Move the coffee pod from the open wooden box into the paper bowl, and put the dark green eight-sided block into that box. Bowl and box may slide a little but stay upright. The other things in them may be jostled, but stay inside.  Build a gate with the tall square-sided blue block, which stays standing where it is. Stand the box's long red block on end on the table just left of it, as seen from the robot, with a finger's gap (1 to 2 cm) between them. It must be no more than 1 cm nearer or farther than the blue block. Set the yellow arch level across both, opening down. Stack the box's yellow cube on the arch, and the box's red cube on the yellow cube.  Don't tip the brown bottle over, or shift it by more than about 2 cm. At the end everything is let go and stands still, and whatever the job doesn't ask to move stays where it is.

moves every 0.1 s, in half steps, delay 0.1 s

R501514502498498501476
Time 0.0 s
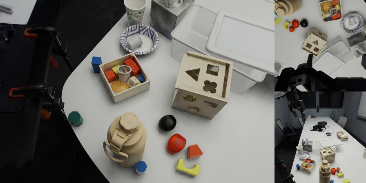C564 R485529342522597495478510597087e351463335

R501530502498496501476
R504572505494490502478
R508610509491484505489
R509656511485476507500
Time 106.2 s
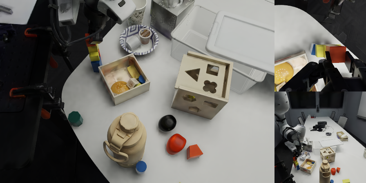C564 R464630362470595511485484598037e429468332

R501498502502500499515
R501498502502500499507
hold
hold
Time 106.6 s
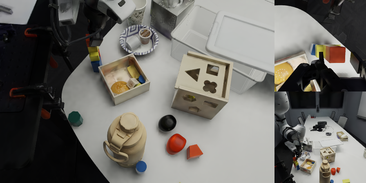C564 R464630362470595511485484598053e429468332

hold
hold
hold
hold
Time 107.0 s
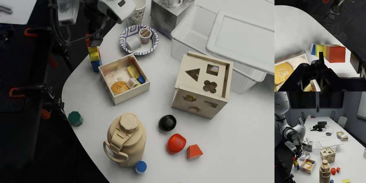C564 R464630362470595511486484598053e429468332

hold
R501486502
R501472502
R501456492498498501500
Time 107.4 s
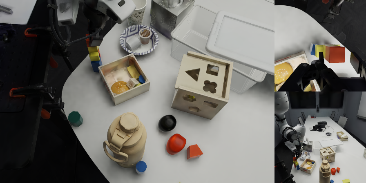C564 R464629363470595512486483598053e427467332

R499444480497494503500
R493446440490486506500
R491454404484478509500
R482490360476466515500
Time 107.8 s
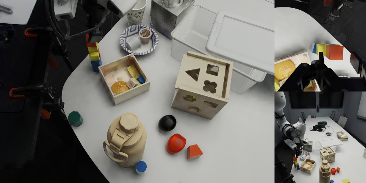C564 R464622358468594508481485597053e422464333

R477526327469454522500
R475578324467448529500
R478618337466448534500
R485644357471456533500
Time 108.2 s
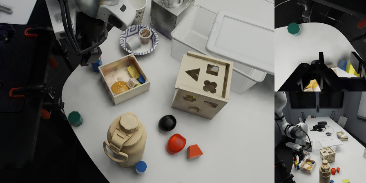C564 R459626331460590484457497590053e425467329

R487658371473462534500
R491646389477472528500
R492628399480480523500
R497598426483488514500
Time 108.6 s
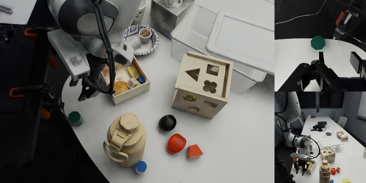C564 R454644315452582470443496582053e440479322

R498574446485494507500
R504548465487496503500
R509530477487496500500
R511520482487496498500
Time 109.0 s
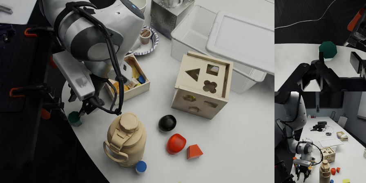C564 R453651310449580468441495581053e447487320

R511516485487498498500
R510514484490498498500
R508514482490498498500
R505514485492498499500
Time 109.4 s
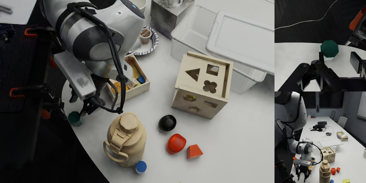C564 R454651310450580465440498580053e448488320

R503512492494500500500
R500508497
R502504499
hold
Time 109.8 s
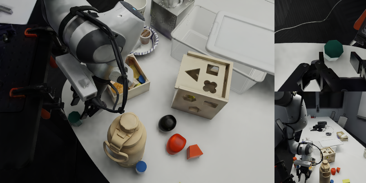C564 R454653309451579463440500580053e449490321

hold
R500496500
R498496501
R497496500
R497496500
R497496500
R498496501
R498496501
R495504497500496500500
R490512495500492500500
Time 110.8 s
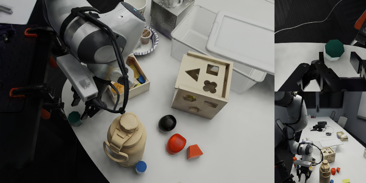C564 R454653308451579463440500580053e450490321

R487518491500492500500
R482526492
R482532494
R483538496
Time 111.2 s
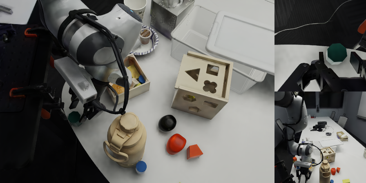C564 R452654306451578460437500578053e450491320

R486538499
R489536499
R495530504
R500524506
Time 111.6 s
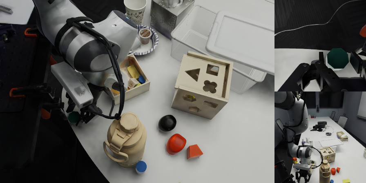C564 R450657304451577460437500578053e451493320

R505520509
R507518508
R507516508
R507516508
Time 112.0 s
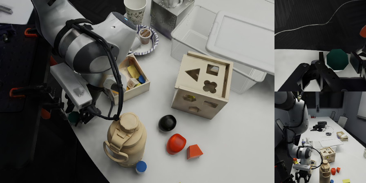C564 R450658305451578461437500578053e452494320

R505514506
R504512505
R503508500
hold
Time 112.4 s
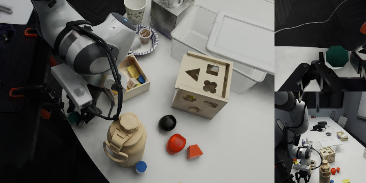C564 R450660305452579461437500578053e453495320

hold
hold
hold
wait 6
R498496501500500500460
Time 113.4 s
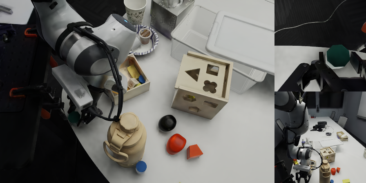C564 R450660305452579461437500578053e453495320

R498496501500500500460
R498496501500500500460
R498496501500500500460
R498498501500500500461
